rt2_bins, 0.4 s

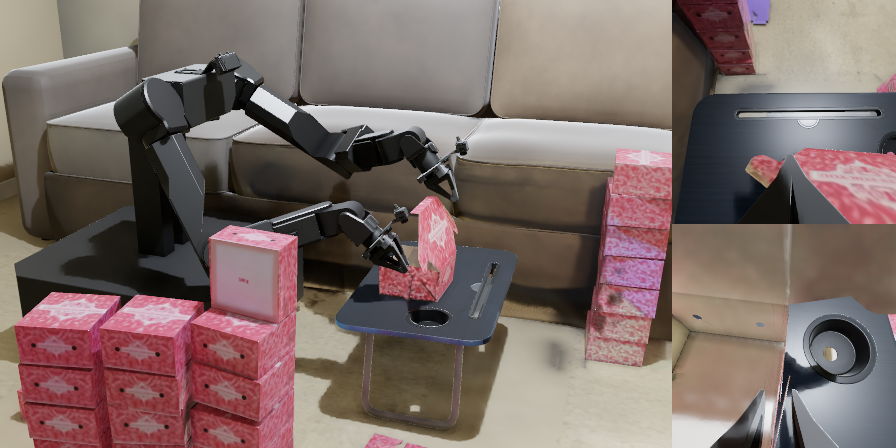R 578 -82 329, 76 5 -65, 8 -100 2, 19. L 653 82 456, 64 0 -77, 2 -100 1, 0. Camera 992 -1665 1029, -32 88 -34, 94 34 0

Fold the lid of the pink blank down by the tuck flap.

0 120 100 138 140 131 131 224 128 128 128 128 131 128 255
